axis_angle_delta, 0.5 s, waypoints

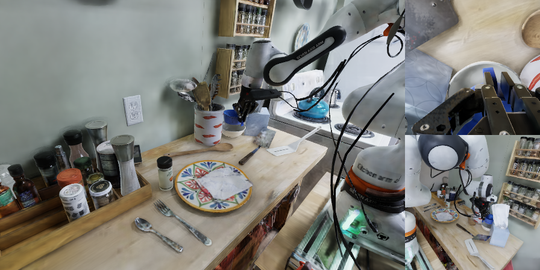R 514 -120 122, 14 -5 -99, 32 95 0, 17. Camera 27 631 472, 63 -63 -45, -69 -72 4

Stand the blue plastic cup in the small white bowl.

position: -0.4 0.0 -4.4; rotation: 0.37 0.92 -0.10 2.4; gripper: 0.0
